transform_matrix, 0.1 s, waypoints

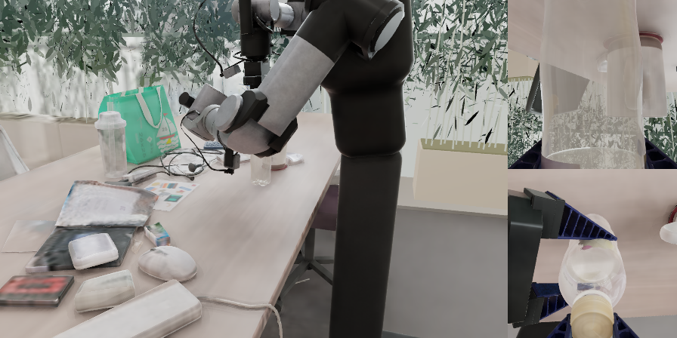R 267 -146 226, 0 0 -100, -6 -100 0, 29. L 265 -153 125, -29 -80 -53, 94 -34 -1, 62. Camera -87 1016 450, 29 -90 -31, -95 -31 0
right matrix: 0.998 -0.056 -0.004 0.267 -0.056 -0.998 0.002 -0.146 -0.004 -0.002 -1.000 0.226; gripper: 0.029
left matrix: 0.176 0.940 -0.292 0.265 0.501 -0.341 -0.795 -0.153 -0.847 -0.006 -0.532 0.125; gripper: 0.062

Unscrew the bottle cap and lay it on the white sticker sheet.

right matrix: 0.994 0.110 -0.003 0.267 0.110 -0.994 0.002 -0.146 -0.003 -0.002 -1.000 0.228; gripper: 0.000
left matrix: 0.168 0.945 -0.281 0.265 0.503 -0.327 -0.800 -0.153 -0.848 -0.007 -0.530 0.125; gripper: 0.021
